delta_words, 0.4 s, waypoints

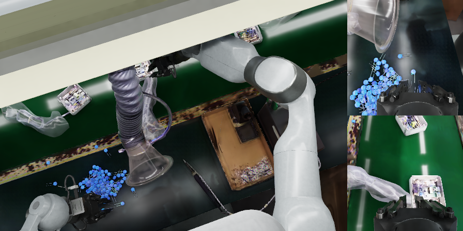R -85 1254 528, -47 89 0, -33 -17 93, 20. L -210 1280 68, 44 89 14, 28 1 -96, 24. Camera 1327, 0 96 28, 100 0 0

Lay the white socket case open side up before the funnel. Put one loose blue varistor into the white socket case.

R left 20 down 17 ccw 1 tipright 1 close 1 L right 11 down 8 away 3 tipnear 1 cw 3 close 1
